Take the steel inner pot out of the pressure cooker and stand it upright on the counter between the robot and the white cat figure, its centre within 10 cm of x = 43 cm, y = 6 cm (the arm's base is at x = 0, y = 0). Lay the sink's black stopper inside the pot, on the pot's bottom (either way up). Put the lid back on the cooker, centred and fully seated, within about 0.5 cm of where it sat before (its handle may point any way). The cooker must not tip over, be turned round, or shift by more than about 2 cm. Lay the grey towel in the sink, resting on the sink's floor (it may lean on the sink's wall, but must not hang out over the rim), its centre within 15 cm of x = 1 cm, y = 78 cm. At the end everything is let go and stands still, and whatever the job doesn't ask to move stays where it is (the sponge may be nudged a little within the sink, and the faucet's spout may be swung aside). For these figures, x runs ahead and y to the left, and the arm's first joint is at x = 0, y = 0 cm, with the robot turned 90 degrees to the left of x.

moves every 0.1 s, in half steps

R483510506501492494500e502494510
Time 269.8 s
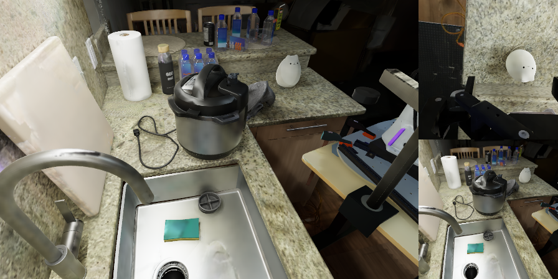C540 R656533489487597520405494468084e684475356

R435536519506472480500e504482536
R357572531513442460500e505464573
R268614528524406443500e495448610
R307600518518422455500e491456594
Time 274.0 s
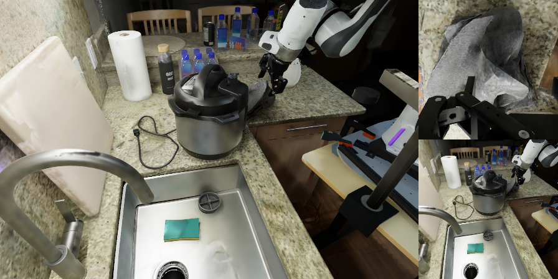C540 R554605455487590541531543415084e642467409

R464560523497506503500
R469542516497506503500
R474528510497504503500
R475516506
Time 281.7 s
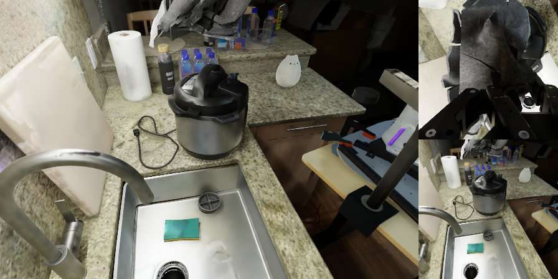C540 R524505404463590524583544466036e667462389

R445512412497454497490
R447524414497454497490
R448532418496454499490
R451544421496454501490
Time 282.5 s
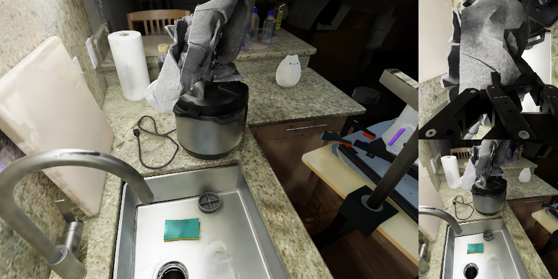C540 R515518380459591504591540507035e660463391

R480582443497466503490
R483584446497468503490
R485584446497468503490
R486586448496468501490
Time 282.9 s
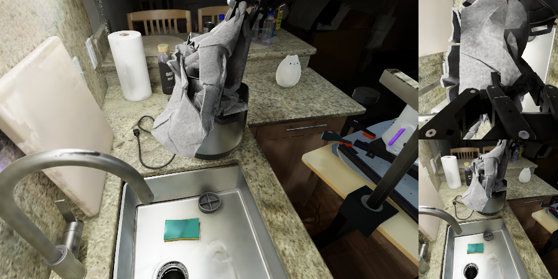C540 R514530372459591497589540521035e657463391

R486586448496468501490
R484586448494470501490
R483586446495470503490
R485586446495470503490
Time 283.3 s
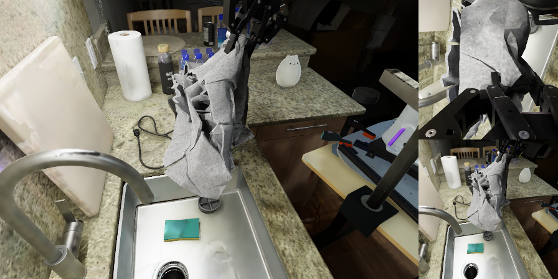C540 R513542365461591489585540534035e653463392

R485586446497470503490
R485586446496470501490
R485586444496470501490
R483586444494470501490
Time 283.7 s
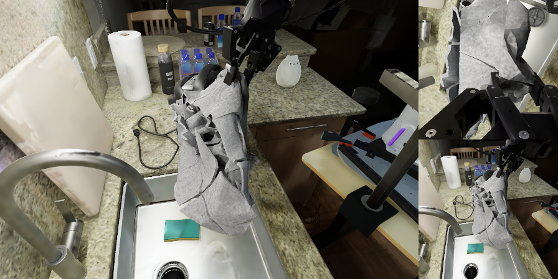C540 R513555358463592483579540547035e647464392

R483586444494470501490
R480586443494470501490
R479586443494472501490
R474586442494474501490
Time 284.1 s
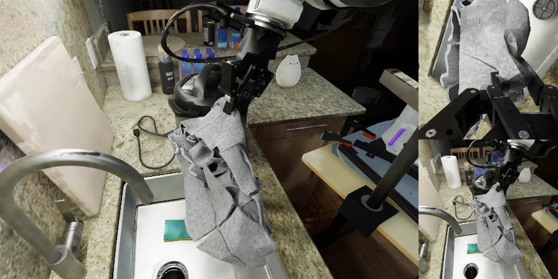C540 R512567351467591477571540557035e639467392

R470586443494476501490
R462584443494480501490
R456582443492482502490
R447582442492484500490
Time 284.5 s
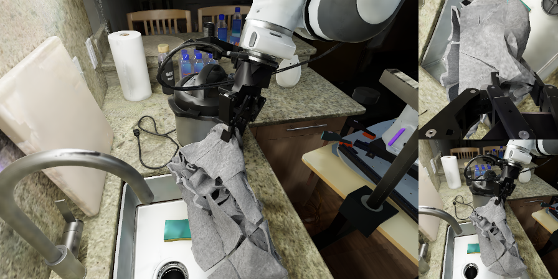C540 R510580345470591473565541564035e629471392

R441582442492484500490
R435582443492488500490
R432582446494490499490
R428582449494492499490
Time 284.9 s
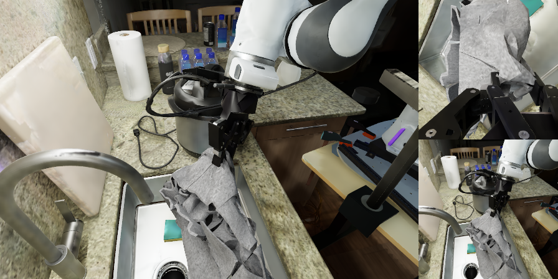C540 R505591338473591469562541567035e618478392

R425582452496494499490
R422580455496496499490
R418580456496498499490
R416582458
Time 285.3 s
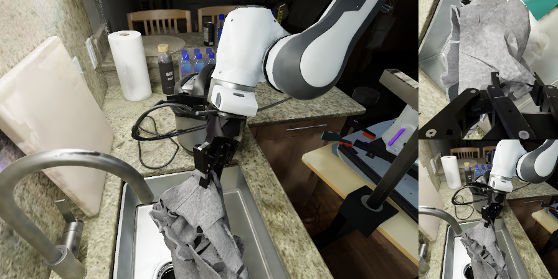C540 R498602332475591466561542568035e607487391

R416584458496500499490
R419584459495502497490
R419586459495502497490
R423588462497504497490
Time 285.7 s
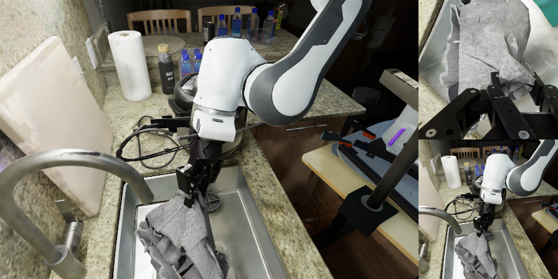C540 R489612327476590464560543567035e598499389

R428592465497504495490
R447592473499504494490
R461590484499502494490
R477582499
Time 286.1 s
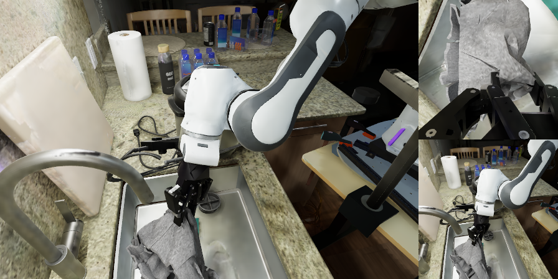C540 R483624324477590463561544566035e592510387

R490574509
R498560517
R504552524
R501536520
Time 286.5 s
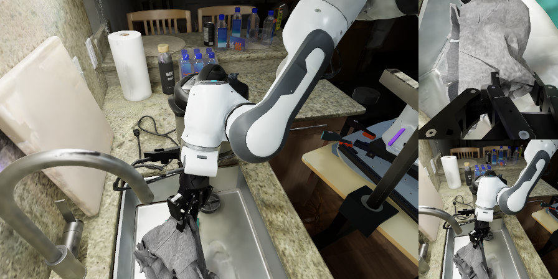C540 R484632325478590463562542566035e590515387

R503532522
R509530521
R513530520
R514526515
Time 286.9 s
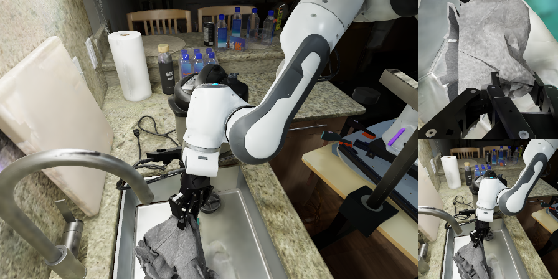C540 R484635328478590463562542566035e589516388

R515526513
R515524511
R515526511
R517526510
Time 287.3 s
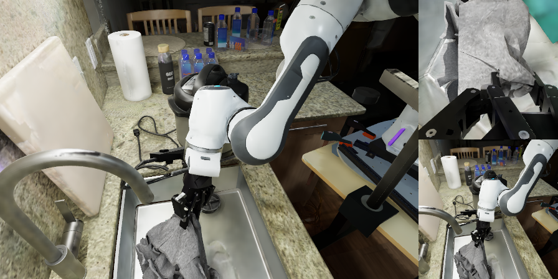C540 R485637330477590464562542566035e589516389

R517526510
R514524509
R512520506
R509516504
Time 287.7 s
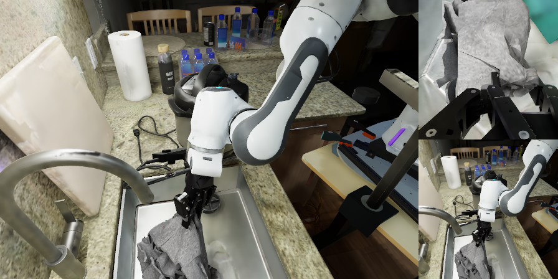C540 R486638331477590464562542566034e589516390

R509516502
R509516502
R507514503
R505512503
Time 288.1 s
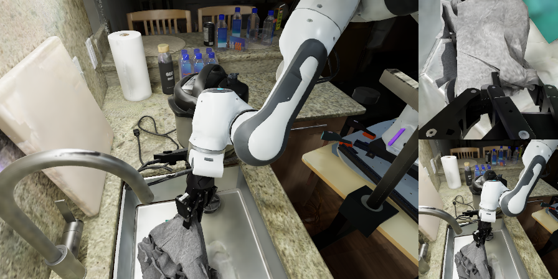C540 R487639331477590463562543566034e589517391

R502508501
R502506500
hold
hold
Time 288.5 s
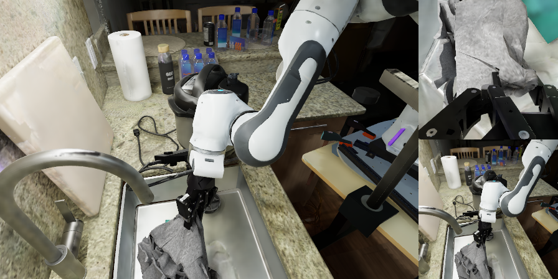C540 R487640331478590463562543566033e589517391

hold
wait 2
R500498500500500500537
R500498500500500500537
R500498500500500500537
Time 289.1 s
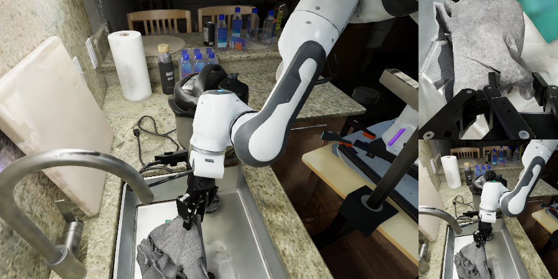C540 R487640331478590463562543566046e589517391

R498498500500500500529
R498498500500500500520
R498496500500500500511
hold
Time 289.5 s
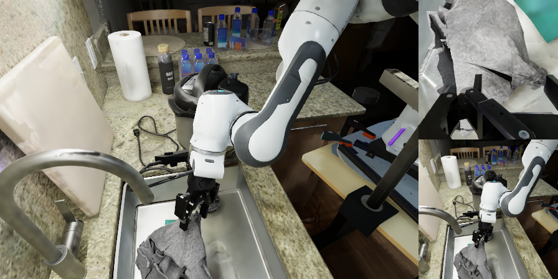C540 R487640331478590463562543566070e589517391

hold
hold
hold
hold
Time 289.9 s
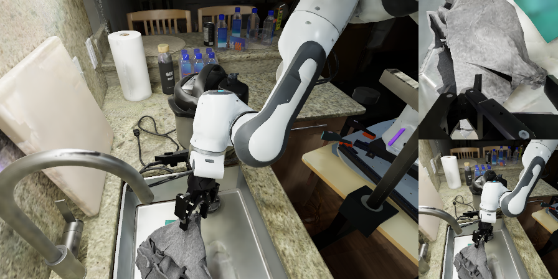C540 R487640331478590463562543566070e589517391

hold
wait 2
R495474497
R493450496
R496408499501504498500
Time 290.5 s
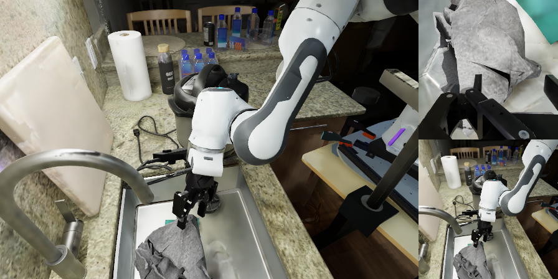C540 R486637330476590462561544566070e589515391

R501374504503510495500
R520356524504520489500
R539350544505528485500
R561358568506538480500
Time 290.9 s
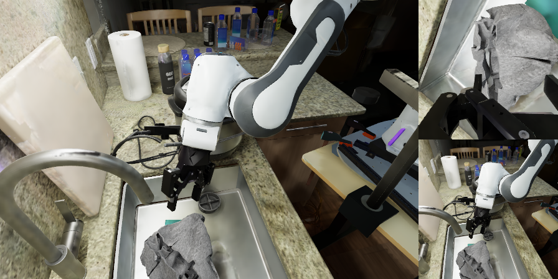C540 R483616331474590464567543560070e595504392

R576368587507544476500
R584374595507548476500
R588374594505550476500
R587374593503552477500
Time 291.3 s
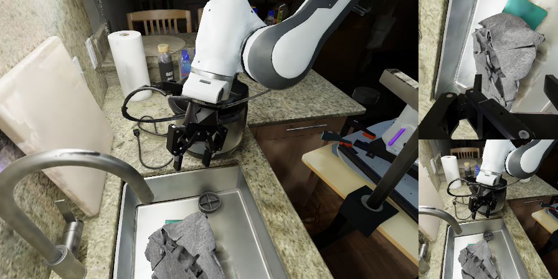C540 R489596344474593473582536544070e607488393

R587374591503552477500
R584376593500554475500
R578380595501554477500
R570390599501554477500
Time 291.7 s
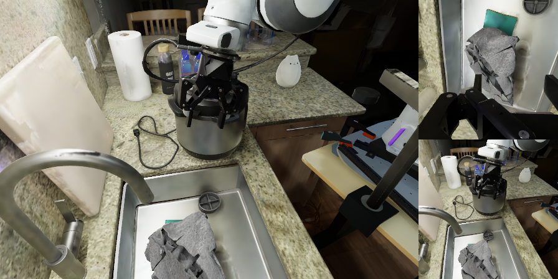C540 R497577358477596481594527522070e620476394

R564400600499554478500
R554420592499548480490
R544436584500542482490
R535450578498538484492
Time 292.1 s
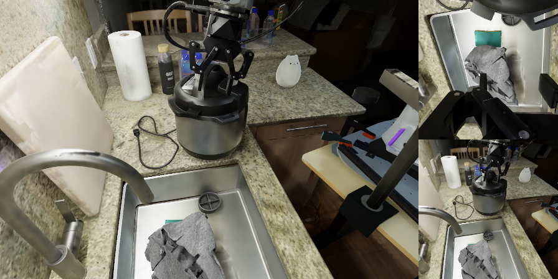C540 R502564371481597486598519501060e628471396

R528456576501536485500
R520458577501536485500
R515458581501536485500
R509460582501534485500
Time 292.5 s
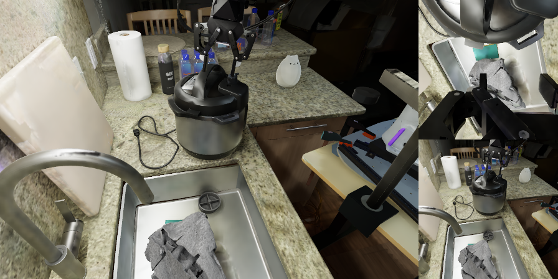C540 R505557385485598490597513481060e632469397

R506464585501534485500
R504468585501534485500
R500472586501532485500
R496476587501532485500
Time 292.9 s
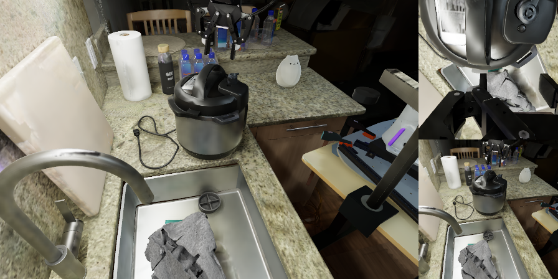C540 R507552399489599493593508465060e632469400

R491482584501530487500
R487492560502522489500
R485496551500520490500
R485498542500518490500
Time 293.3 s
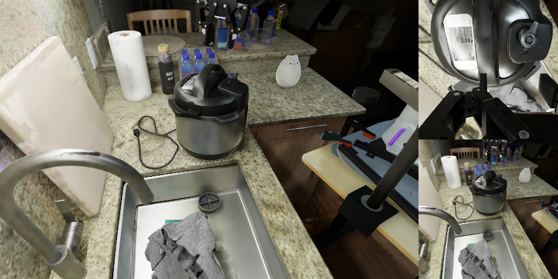C540 R506550409492600495589505454060e630470402

R487498542500516490500
R488498538500514492500
R489498533500512492500
R489498525501510494500
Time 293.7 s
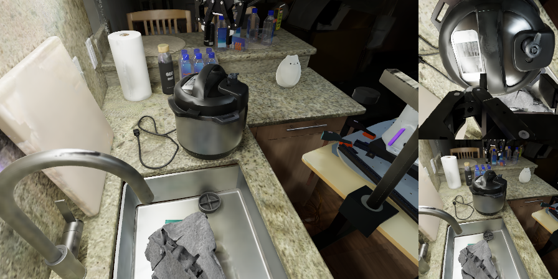C540 R506549415494600496585503448060e628472403

R490500521501508494500
R490500519499508494500
R492500518499508494500
R492500520499508494500
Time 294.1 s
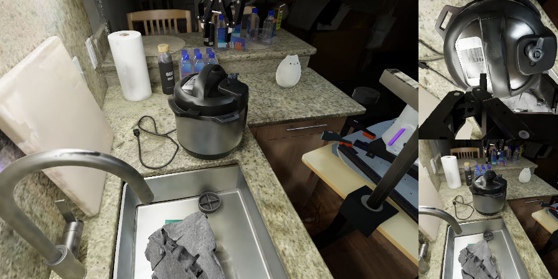C540 R505549418495600496583502445060e627472404

R492502516499506494500
R492502508499504494500
R492504502
R494504499
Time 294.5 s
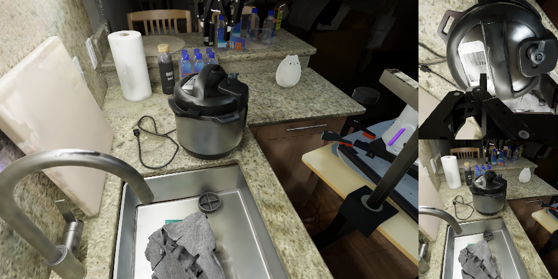C540 R505548420496600496582501443060e626473404

R494504499
R496502499
R494502499
R496502499
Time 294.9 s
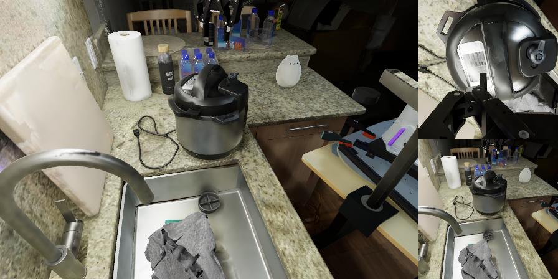C540 R505549420497600496582500443060e625473405

R496502499
hold
hold
hold
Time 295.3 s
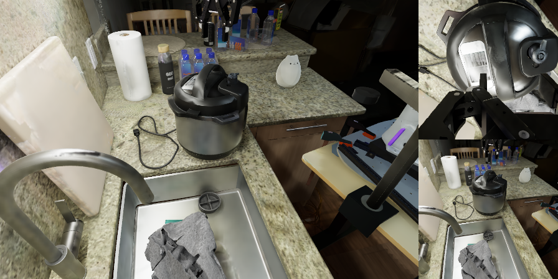C540 R504549420498600495582499443060e624474405

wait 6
R499512494502494500500
R493524487504486499500
R484544475505476497500
R476562469505466497500
R472578470506466499500
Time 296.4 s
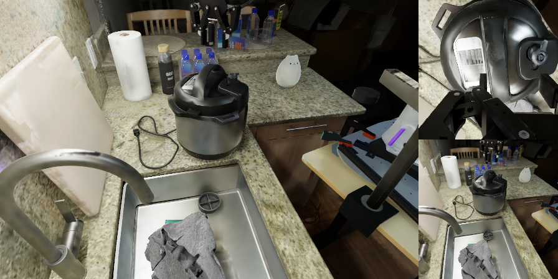C540 R504553417500600498586499449060e622475404

R467586475504468499500
R470582486503478503500
R476574493501484504500
R481558498499490506500
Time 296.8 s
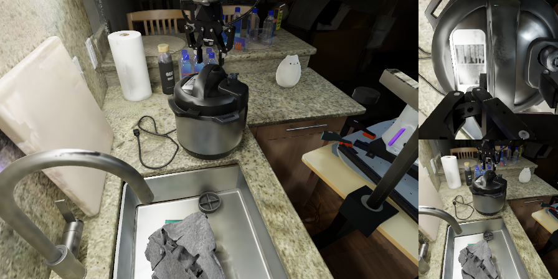C540 R501565414503600501591497459060e617479404

R488546501499492506500
R492538500499494506500
R494534499499494506500
R496526499499494506500
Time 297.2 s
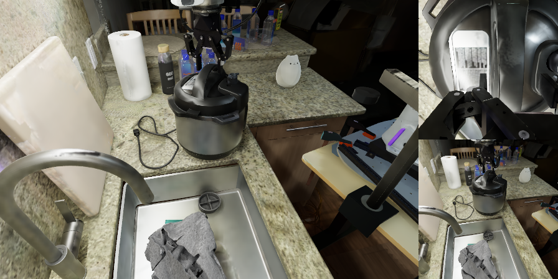C540 R500570414503600501591497460060e615480404

R495520497497494507500
R495512497497494507500
R493510497497494507500
R493508497497494507500
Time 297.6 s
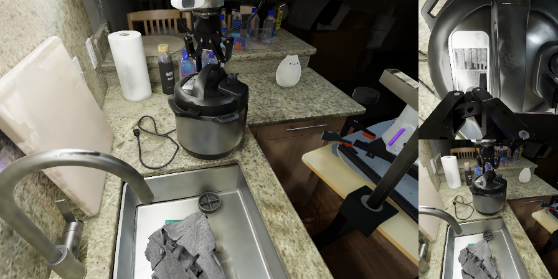C540 R500571414503600501592498460060e615480404

R495508497497496507500
R498508499497496505460
R502504500499498502460
R502500501498498500460
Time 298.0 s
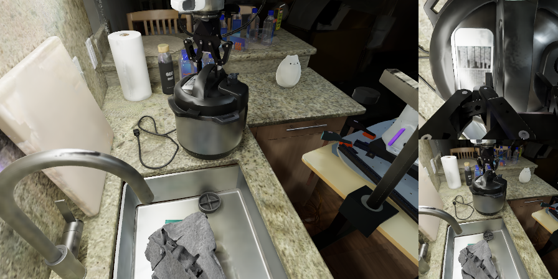C540 R499573414501600501593499462044e615480404

R504496499498500500460
R504494499498500500461
R501496498500500500470
R501496498500500500470
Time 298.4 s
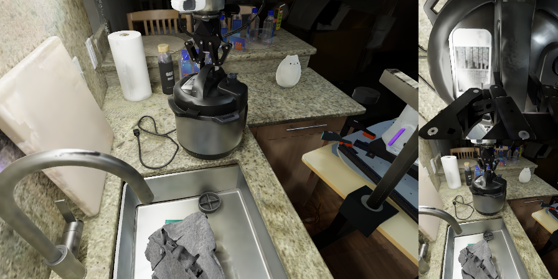C540 R500573414501600501593500462030e616480405

R501496498500500500470
R501496498
R501496498
R501496498
R501496498
R501478498
R501460498
R500438500
R500416500
R500404500
R498398500
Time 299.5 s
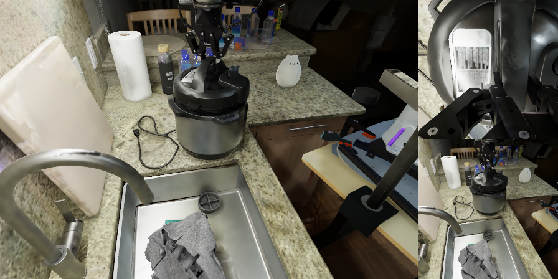C540 R500566414500600501593500463030e618478404

R496420501
R496446501
R494466501
R494478501
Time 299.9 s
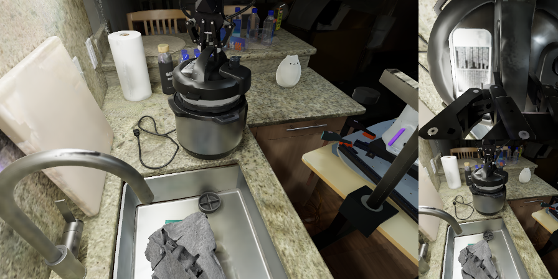C540 R501560414500600501593501463030e619477404

R492480502
R492480502
R490480502
R486484503
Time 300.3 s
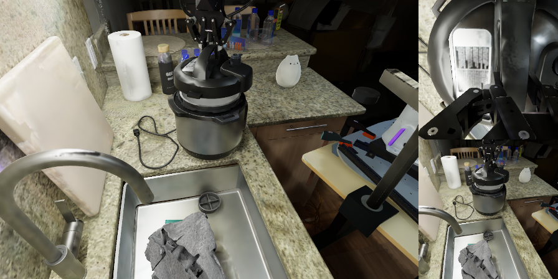C540 R501558414501600501593499463030e619477404

R486490501
R490498500
R494502499
R498504499
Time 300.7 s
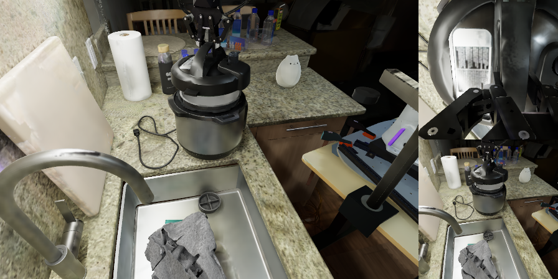C540 R499557414501600501593500463030e618478404

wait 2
R504498499
R504496499
R504496499
R504498501
R504498501
R504498501
R517498519500508500490
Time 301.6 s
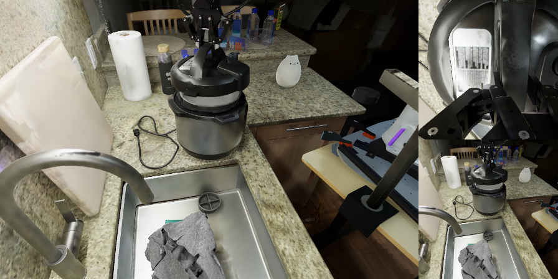C540 R499558414501600500593499462030e618478404

R528498539500514500490
R543498562500522500490
R557500577500526500490
R564502581500530500490
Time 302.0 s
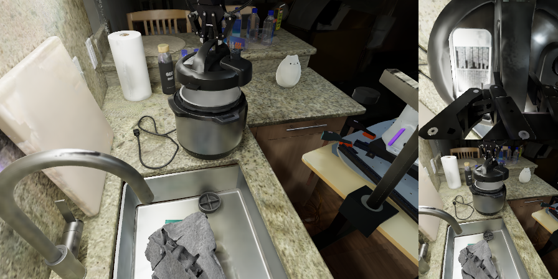C540 R502557421501600500590499455030e619477406

R566502581502530501490
R565504577503530503490
R563504576503530503490
R559506575503530505490
